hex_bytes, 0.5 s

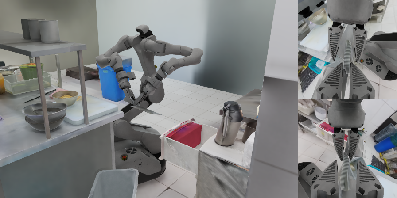R -116 660 1745, 39 75 -54, -38 -40 -83, 79. L -88 673 1733, -63 78 -6, 34 34 87, 29. Base. Camera 683, 0 34 94, 100 0 0

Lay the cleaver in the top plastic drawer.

7DC80A6377D88418445506697D974385C7D9785FFF800800800
